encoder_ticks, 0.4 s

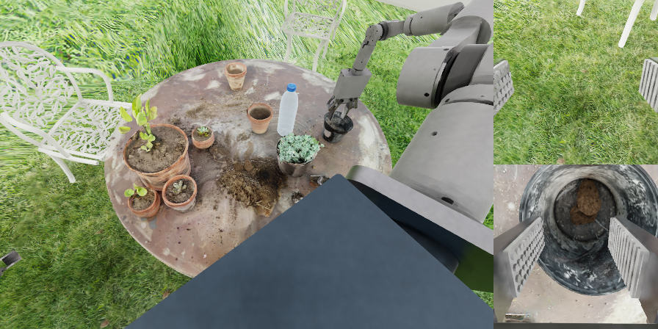R joints -110 14 78 -76 106 58 17, 397 -757 115, 0 0 -100, -47 -88 0, 46. L joints 75 104 -95 -78 10 43 -19, 601 450 41, 73 2 -68, 2 -100 -1, 81. Torso joints 154. Base. Head -36 54. Camera 47 -36 777, 46 -35 -82, -59 -81 1
799,2209,2935,1182,3252,2705,2236,46,2898,3228,966,1159,2165,2540,1833,81,154,0,0,2048,1644,2667

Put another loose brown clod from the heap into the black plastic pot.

784,2173,2942,1128,3257,2688,2248,48,2898,3228,966,1159,2165,2540,1833,81,154,0,0,2048,1644,2666
